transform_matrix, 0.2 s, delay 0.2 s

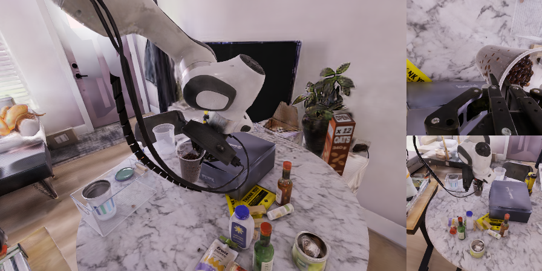R 552 -43 208, -5 49 -87, -13 86 49, 9. Camera 160 -411 579, 66 59 -47, 62 -78 -9
matrix: -0.990 -0.129 -0.050 0.552 -0.137 0.863 0.487 -0.043 -0.020 0.489 -0.872 0.208; gripper: 0.009

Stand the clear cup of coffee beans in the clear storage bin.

matrix: -0.958 0.253 0.137 0.471 0.288 0.837 0.465 0.064 0.003 0.485 -0.875 0.257
